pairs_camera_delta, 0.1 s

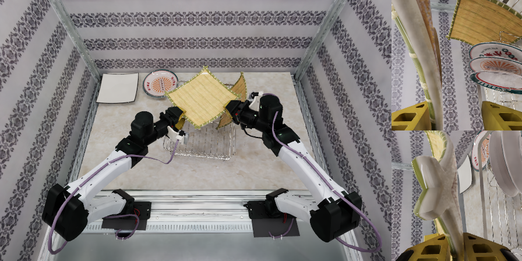R 113 -86 806, -71 -40 58, 34 53 78, 8. L -50 -57 827, 73 -47 50, -9 66 75, 40. Camera 956, -1 -50 -87

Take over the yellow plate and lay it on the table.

R: position x=+0 y=+1 z=+0 rotation rx=-0.3 ry=-0.1 rz=-0.2 grip=-8 | L: position x=+9 y=-6 z=-18 rotation rx=+2.2 ry=+2.6 rz=+1.0 grip=-6
